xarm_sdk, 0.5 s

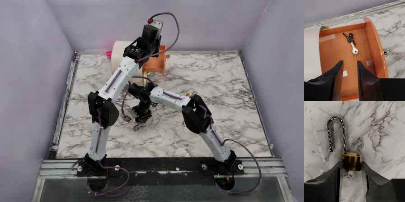R 260 97 20, -28 35 -89, 79 62 -1, 31. L 529 28 281, 84 -26 -48, -30 -95 0, 23. Camera -154 49 962, 49 -1 -87, -1 -100 0
right.set_servo_cartesian([259.7, 97.3, 19.7, -179.3, -26.7, 127.8])
right.set_gripper_position(290)
left.set_servo_cartesian([529.4, 27.7, 281.2, 179.8, -61.6, -17.2])
left.set_gripper_position(218)

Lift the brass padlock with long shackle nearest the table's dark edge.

right.set_servo_cartesian([260.5, 93.5, 7.8, -179.2, -25.5, 127.8])
right.set_gripper_position(0)
left.set_gripper_position(219)
